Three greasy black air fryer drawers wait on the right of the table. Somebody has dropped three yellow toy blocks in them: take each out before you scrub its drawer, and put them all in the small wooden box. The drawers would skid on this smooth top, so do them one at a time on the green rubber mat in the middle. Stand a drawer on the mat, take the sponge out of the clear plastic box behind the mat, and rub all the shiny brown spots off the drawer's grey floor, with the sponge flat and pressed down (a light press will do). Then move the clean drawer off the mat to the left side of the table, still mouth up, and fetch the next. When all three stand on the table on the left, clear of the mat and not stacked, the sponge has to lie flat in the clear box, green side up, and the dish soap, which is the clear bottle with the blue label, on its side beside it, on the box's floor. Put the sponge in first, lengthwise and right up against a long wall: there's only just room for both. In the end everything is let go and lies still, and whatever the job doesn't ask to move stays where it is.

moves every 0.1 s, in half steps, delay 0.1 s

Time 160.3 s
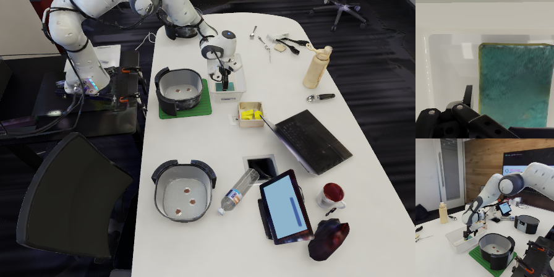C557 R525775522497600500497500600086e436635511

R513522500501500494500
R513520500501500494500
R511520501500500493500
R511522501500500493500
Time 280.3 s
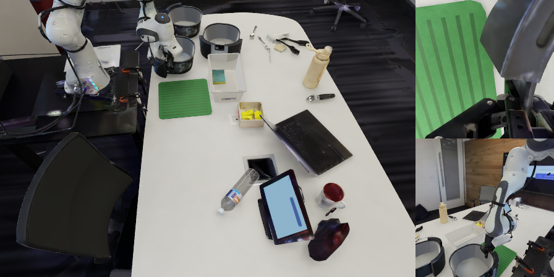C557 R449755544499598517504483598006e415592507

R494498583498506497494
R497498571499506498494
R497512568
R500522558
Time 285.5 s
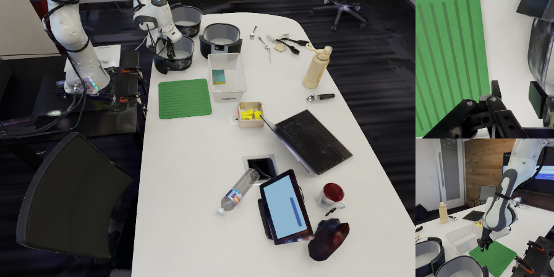C557 R453740543506599511500489599036e400581511

R523486419494484495507
R529486410492482493505
R524486423494484495500
R527486421492484493500
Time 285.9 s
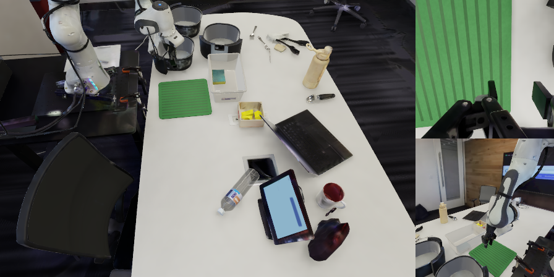C557 R457740532507599508495492600043e400580508

R528486418492484493500
R530486408491482492500
R524486426494484495500
R526486422494484495505
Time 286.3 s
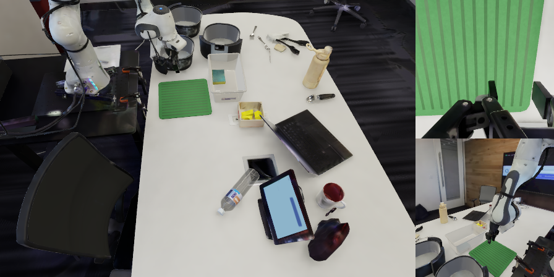C557 R461740520510599505490496599043e401580505

R528488418492484493505
R532488407490482493500
R527488424491484495500
R526490422492484496500
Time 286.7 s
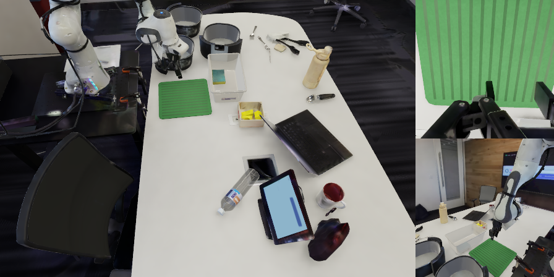C557 R465740507513599501484501599048e402580501

R529492420492484493500
R536492409491482495500
R531494423492484496500
R533496419492484496500
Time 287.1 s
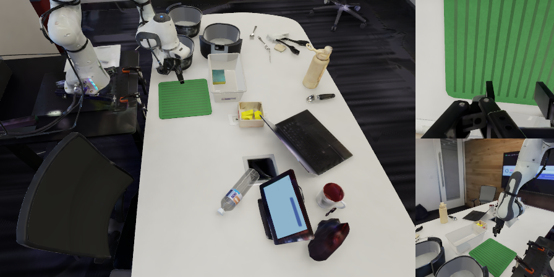C557 R467739498515599499480504598048e403580498

R539498417491484495500
R545500405490482493500
R540502421491484495500
R539504417490484497507
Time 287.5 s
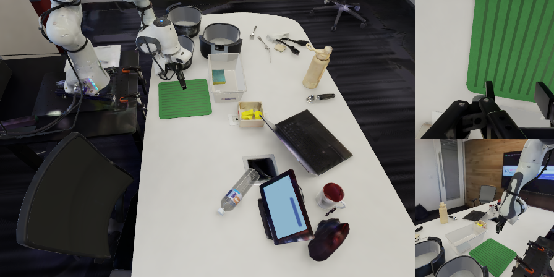C557 R471738487518598496475509597048e404581494

R541504415489484496507
R545504405489482496505
R539504419489484496500
R540504414489484496500
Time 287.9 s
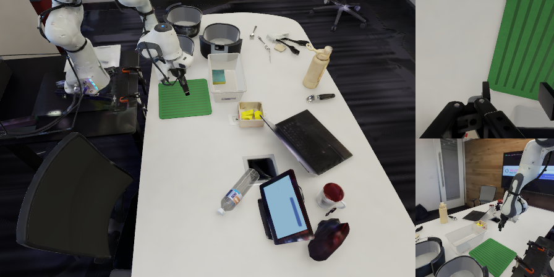C557 R475738475520598493470513595055e406582490

R541504413488484497500
R545502405488482497500
R539502419490486497500
R540502414489484496505
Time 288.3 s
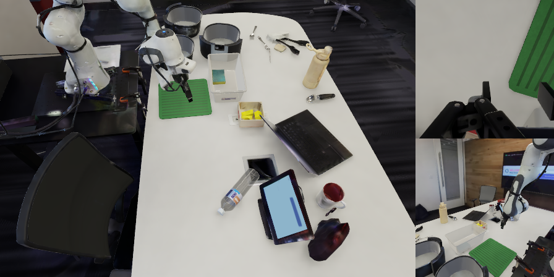C557 R479738465522597490466518593054e408584487

R540504408488484497505
R544504400488482497500
R539504417489484499500
R540504411488484497500
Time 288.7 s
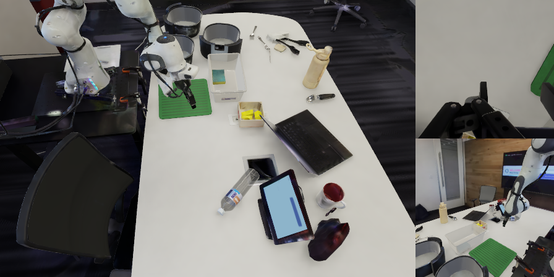C557 R483738454525596487463522590059e410586483

R542504410488484497500
R544504400488482497500
R538504415489486499500
R538504412488486497500
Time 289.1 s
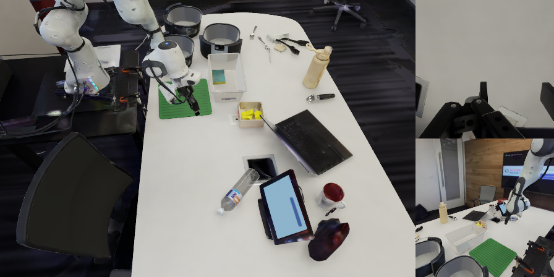C557 R487738441527595483458528587059e412589477

R541506413488484497500
R545504402486482498500
R538506415489484499500
R539504409489484499507
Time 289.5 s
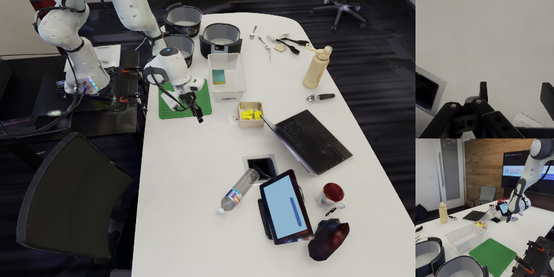C557 R491738430529593480455532583059e414592473

R542506410488484497507
R545504402486482498505
R539506419489486499500
R539506417489486499500
